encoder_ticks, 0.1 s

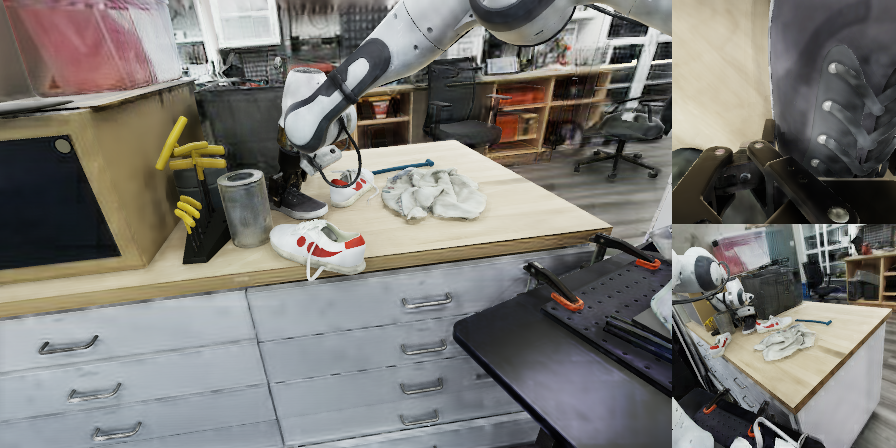R joints 18 62 12 -69 -12 149 -4, 746 379 26, 28 19 -94, -56 83 0, 71. Camera -88 593 384, 81 -35 -47, -43 -90 -7
2255,2749,2182,1264,1916,3747,2002,71

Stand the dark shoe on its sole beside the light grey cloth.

2251,2734,2187,1257,1918,3740,1998,30
